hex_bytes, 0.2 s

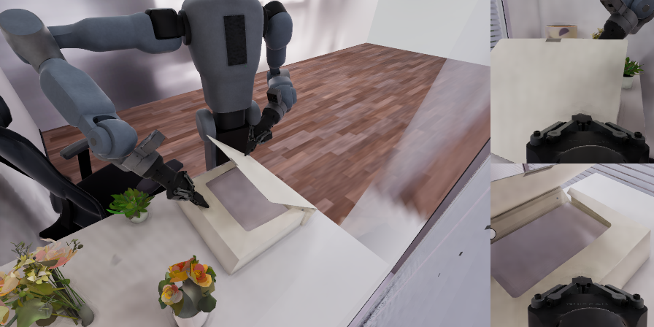R -111 524 459, 69 72 -9, -12 -1 -99, 0. L 3 486 655, -50 34 -80, -85 0 53, 0. Camera 592, 0 63 78, 100 0 0

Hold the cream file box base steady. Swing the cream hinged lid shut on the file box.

80C8007EC800800800FFF82E8428B67FF7DF80CFFF
